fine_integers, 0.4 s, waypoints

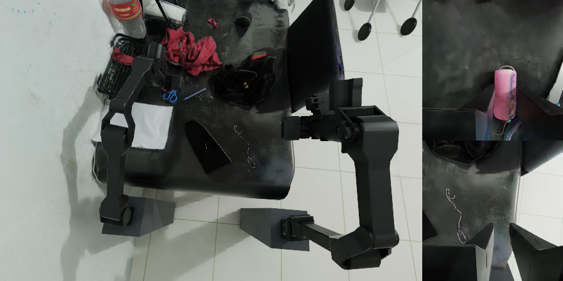R 299 -265 273, 41 5 -91, 12 -99 0, 16. L 555 238 18, 32 -1 -95, -5 -100 0, 18. Camera 50 -2 847, 31 1 -95, 8 -100 1
29942,-26533,27346,-30417,-1852,-6503,1573,55490,23792,1833,30942,-835,5008,1751

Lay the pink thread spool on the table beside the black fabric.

29958,-26531,27330,-30422,-1864,-6501,1588,54761,23588,3406,30945,-835,4996,1318
